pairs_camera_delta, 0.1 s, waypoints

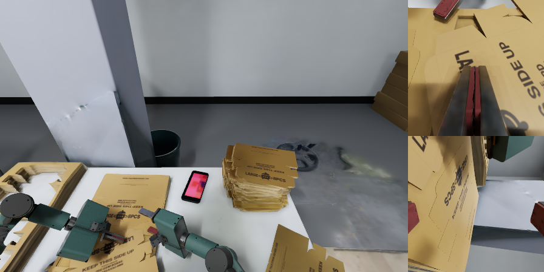R -182 276 630, -87 -14 48, -14 -85 -51, 86. L -269 328 616, 75 52 41, 3 59 -81, 0. Base. Camera 682, 0 -81 -58

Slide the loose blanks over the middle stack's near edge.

R: grip=+1 | L: position x=-2 y=+6 z=-8 rotation rx=-0.3 ry=-0.2 rz=+0.1 | base forward=+0 left=+0 turn_left=+0.0
